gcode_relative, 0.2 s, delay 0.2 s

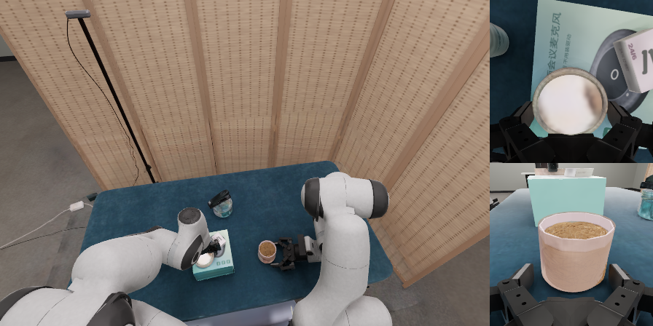R 318 -134 13, 10 95 -29, 99 -10 0, 85. L 285 156 112, 0 -1 -100, 27 -96 1, 85. Camera -123 10 1106, 68 -4 -73, -6 -100 -1

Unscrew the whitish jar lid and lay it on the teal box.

T1 G91 G1 X-1.2 Y-10.6 Z23.6 A-0.1 B-0.2 C0.1 S85.0
T2 G91 G1 X-0.3 Y-0.2 Z26.9 A0.0 B0.0 C0.0 S85.0
